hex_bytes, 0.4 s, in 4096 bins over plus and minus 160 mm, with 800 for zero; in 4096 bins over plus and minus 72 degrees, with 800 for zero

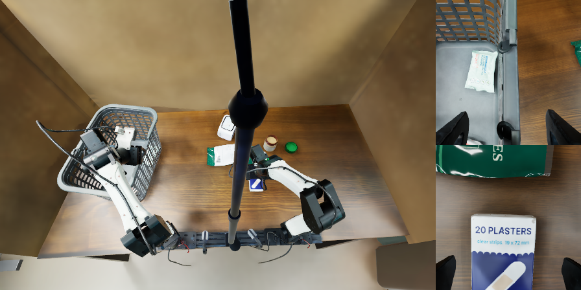R 180 927 409, 3 96 29, 100 -3 1, 92. L -335 682 404, 10 75 65, 99 0 -15, 60. Camera 993, -2 85 53, 100 2 0

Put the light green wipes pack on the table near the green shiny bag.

91DC644BB83792C81F0B9800800800800800800695
